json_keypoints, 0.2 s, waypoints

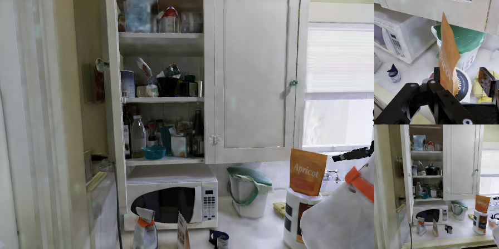R 204 -423 408, 88 20 -44, 16 -98 -12, 51. Camera -79 425 611, 85 -52 -10, -52 -85 -1
{"arm": {"points": [98.9, -446.3, 461.2, 198.5, -388.0, 412.8, 209.6, -457.7, 403.9]}}

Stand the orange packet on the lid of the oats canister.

{"arm": {"points": [84.5, -444.1, 471.1, 182.6, -382.5, 423.8, 194.8, -451.5, 412.5]}}
